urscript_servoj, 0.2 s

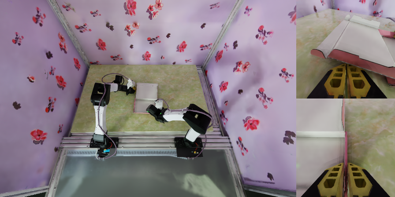R joints 55 94 39 -8 37 48, 268 -93 25, 69 -3 -72, -3 -100 2, 7. L joints -8 133 82 -8 60 50, 455 91 17, 13 -89 -44, -98 -19 10, 0. Camera -165 -5 951, 50 -1 -87, 0 -100 1
servoj([0.9643, 1.6427, 0.6881, -0.1400, 0.6392, 0.8446]) # right
rq_move(237) # right
servoj([-0.1380, 2.3171, 1.4259, -0.1454, 1.0495, 0.8739]) # left
rq_move(255) # left

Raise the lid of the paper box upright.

servoj([0.9656, 1.6394, 0.6825, -0.1379, 0.6361, 0.8408]) # right
rq_move(246) # right
servoj([-0.1284, 2.3193, 1.4292, -0.1478, 1.0529, 0.8747]) # left
